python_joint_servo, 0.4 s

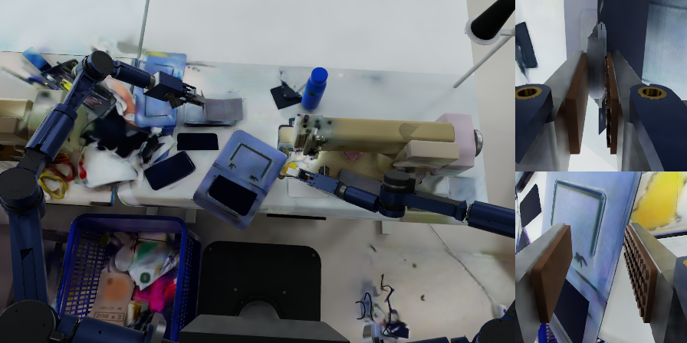R joints -22 39 -106 36 11 123, 442 -83 70, 40 70 -59, -8 -62 -78, 30. L joints 14 58 -31 30 -66 -2, 655 230 109, 10 -63 -77, -12 76 -64, 8. Camera 144 20 1174, 26 1 -97, 5 -100 0
right.servo_j([-0.378, 0.680, -1.849, 0.630, 0.185, 2.148])
right.gripper.move(0.030)
left.servo_j([0.245, 1.012, -0.538, 0.525, -1.145, -0.039])
left.gripper.move(0.008)

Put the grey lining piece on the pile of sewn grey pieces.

right.gripper.move(0.032)
left.servo_j([0.267, 1.004, -0.538, 0.528, -1.143, -0.016])
left.gripper.move(0.003)
